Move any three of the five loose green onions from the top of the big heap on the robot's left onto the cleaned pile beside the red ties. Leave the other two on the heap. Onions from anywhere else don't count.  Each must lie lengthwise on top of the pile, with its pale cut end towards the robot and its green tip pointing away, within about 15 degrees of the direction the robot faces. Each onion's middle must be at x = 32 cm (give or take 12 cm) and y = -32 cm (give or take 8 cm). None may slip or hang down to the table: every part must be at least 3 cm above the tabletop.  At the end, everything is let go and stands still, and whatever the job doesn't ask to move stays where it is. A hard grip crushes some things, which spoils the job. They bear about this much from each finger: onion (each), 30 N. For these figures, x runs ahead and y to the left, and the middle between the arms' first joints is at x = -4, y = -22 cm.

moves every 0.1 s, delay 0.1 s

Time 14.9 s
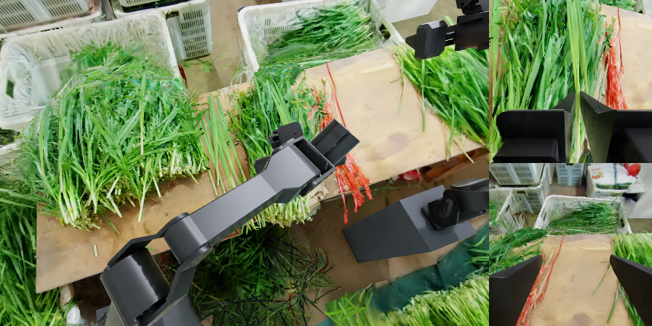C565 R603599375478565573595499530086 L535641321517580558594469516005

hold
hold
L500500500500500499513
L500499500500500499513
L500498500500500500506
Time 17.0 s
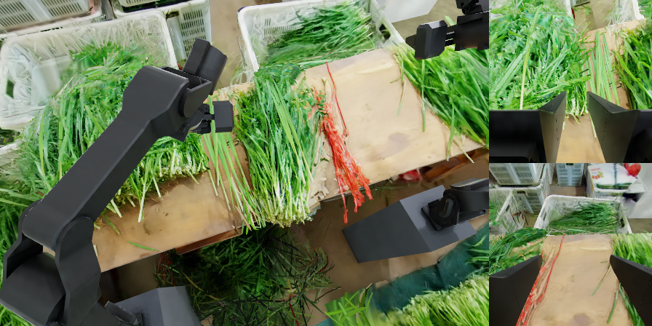C565 R603599375478565573595499530086 L466622333477587544597518516026

L446504507498501508500
L457508504499500504500
L465508501
L482505500
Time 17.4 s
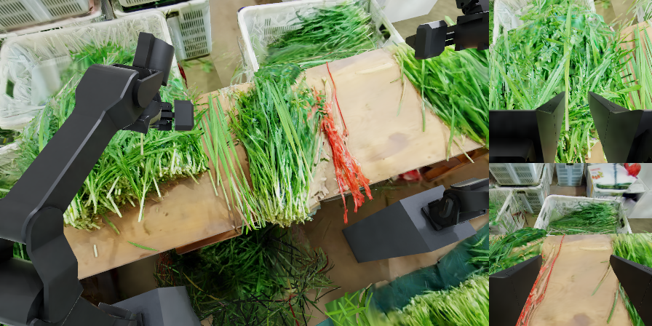C565 R603599375478565573595499530086 L446624335469585542595528515028

L495501501
L501499500
hold
hold
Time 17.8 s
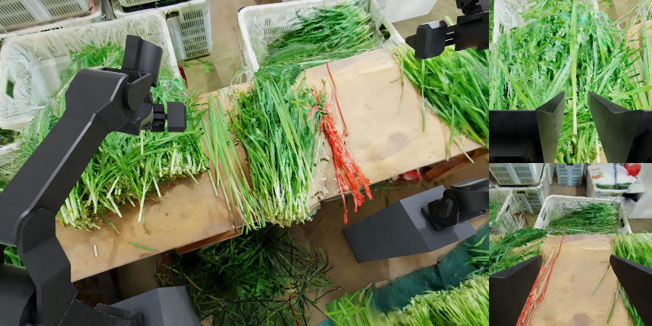C565 R603599375478565573595499530086 L443625335469585542595527515028

hold
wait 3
L497510504
L494519507500499500500
L493523505
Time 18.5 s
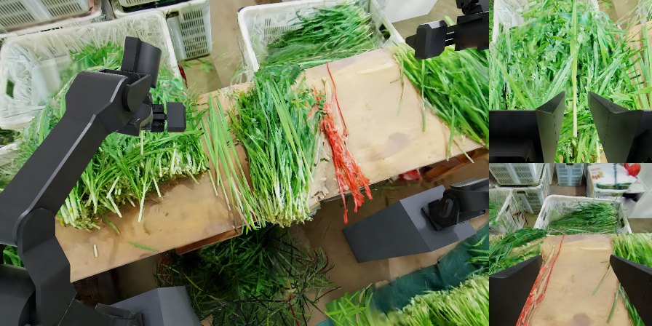C565 R603599375478565573595499530086 L441628337469585542595527516028

L494520501
L495516499
L497511500
L498506500500500500479
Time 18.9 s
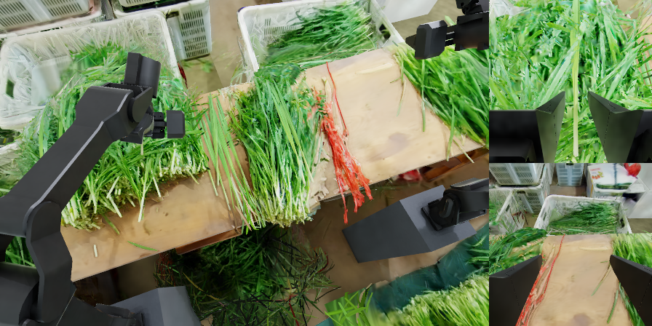C565 R603599375478565573595499530086 L440634337469585542595527516028

L499502500500500500479
L499501500500500501493
hold
L499501499
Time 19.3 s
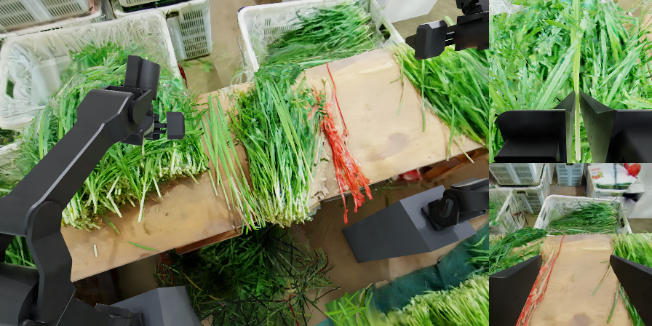C565 R603599375478565573595499530086 L440635337469585542595527516004

L500500500
L504486500
L508472500
L511464499
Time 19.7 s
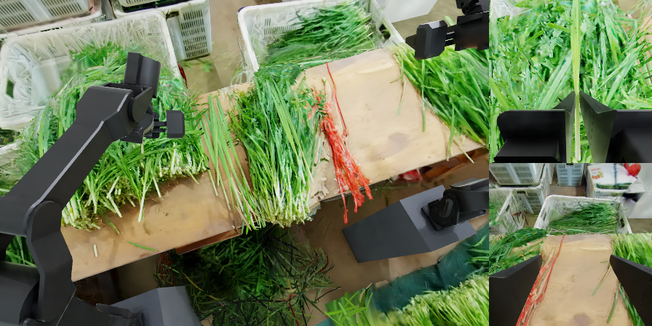C565 R603599375478565573595499530086 L440632337468585542595528516004

L511466498
L506480498
L502494499
hold
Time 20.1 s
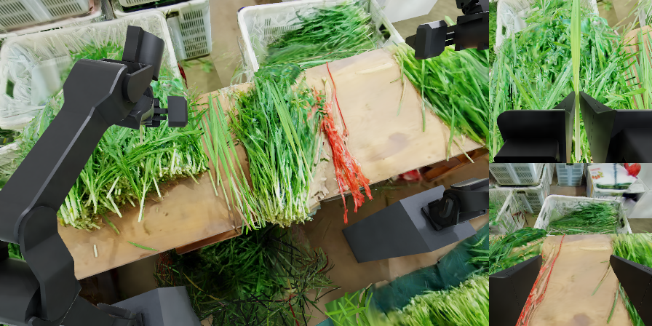C565 R603599375478565573595499530086 L444621336468585542595528516004

hold
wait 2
L514500498501500497500
L529501495502500494500
L549503491502500490500
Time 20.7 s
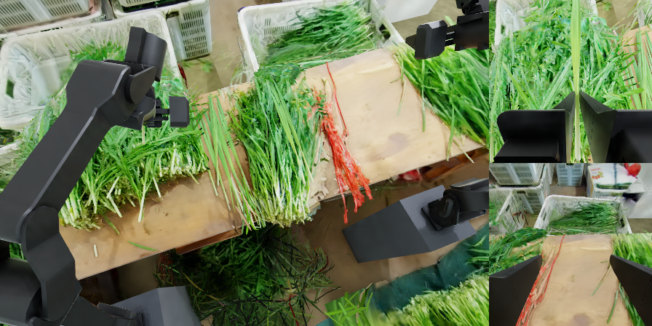C565 R603599375478565573595499530086 L447622336470585542595526516004

L562502488503500488500
L570503486503500487500
L572503486503500486500
L572503487504500486500
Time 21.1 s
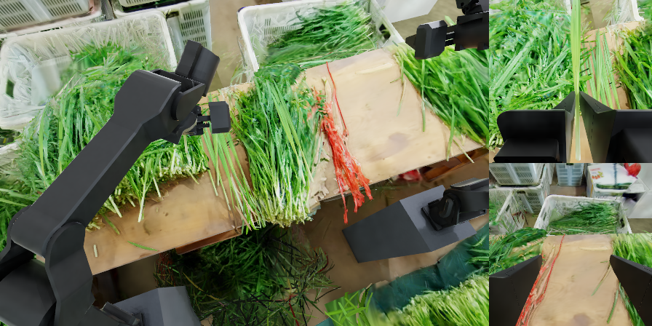C565 R603599375478565573595499530086 L472623331483587546598510517004

L573503487504499486500
L573503486503499486500
L574502485503500486500
L572504486504500486500
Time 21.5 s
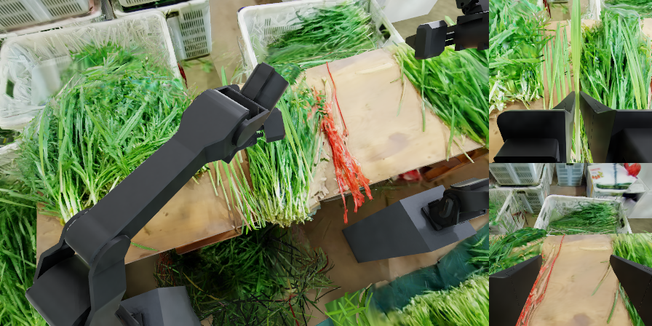C565 R603599375478565573595499530086 L501624326499586550598490518004

L570506487504500487500
L556516491503500490500
L544526492502500493500
L526530496501500496500
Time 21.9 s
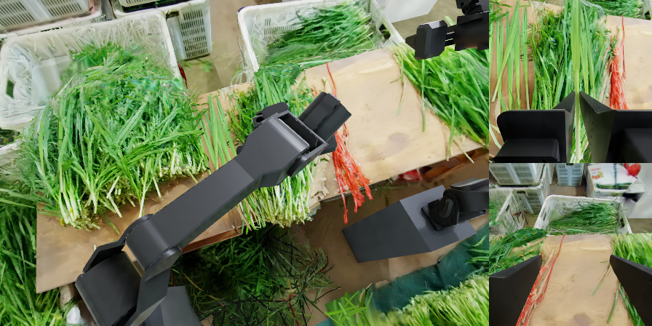C565 R603599375478565573595499530086 L526629321513583555595474517004

L516527497
L506520500
L502515500
L500507500
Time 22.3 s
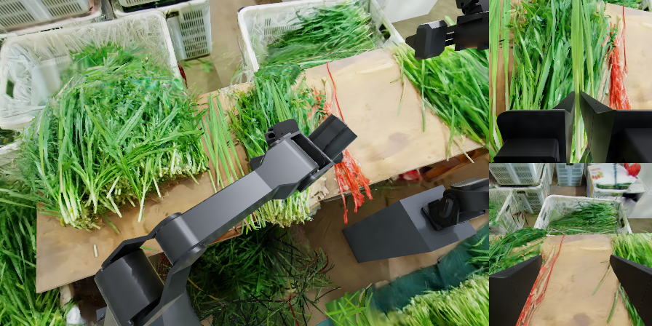C565 R603599375478565573595499530086 L532639320515582555594472517004

L500503499
hold
hold
hold
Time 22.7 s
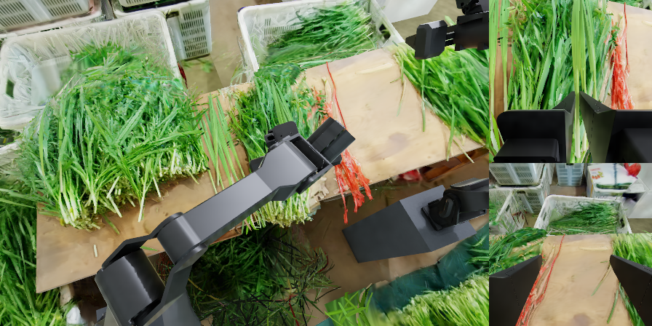C565 R603599375478565573595499530086 L532640320514582555594472517004

L500499500500500500513
L500500500500500500513
L500498500500500500507
hold
L498486498
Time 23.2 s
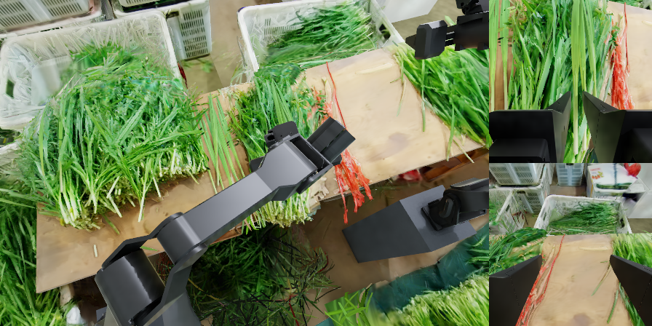C565 R603599375478565573595499530086 L532640320514582555594472517015

L495476495
L487465493
L479460492
L462466494500500500509
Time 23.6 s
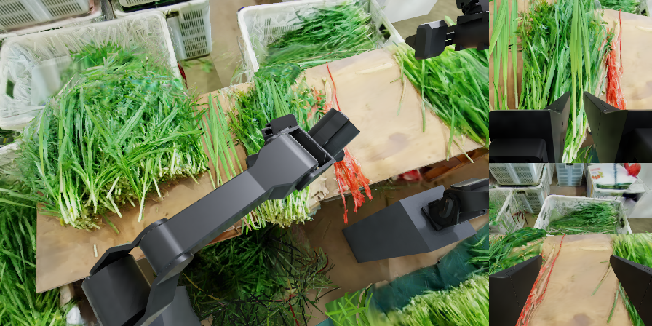C565 R603599375478565573595499530086 L527628318514582555594472518016

L448473497500500500509
L440481498499500500510
L438481498500500500505
L441483498500500500510
